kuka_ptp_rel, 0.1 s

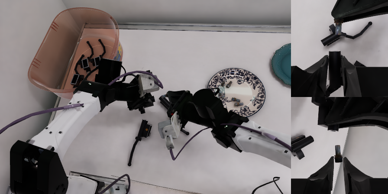R joints 47 95 49 24 -16 -81, 317 60 172, 40 83 -38, 39 22 89, 15. L joints -16 88 61 -31 43 51, 321 132 152, 22 -73 -64, -97 -24 -5, 22. Camera 2 3 876, 40 18 -90, 7 -98 -16

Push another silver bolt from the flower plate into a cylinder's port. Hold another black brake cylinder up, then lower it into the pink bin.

R: GRIP(0.0)
L: PTP_REL {A1 0.02, A2 -0.13, A3 -0.18, A4 0.20, A5 -0.08, A6 -0.15}
L: GRIP(0.0)
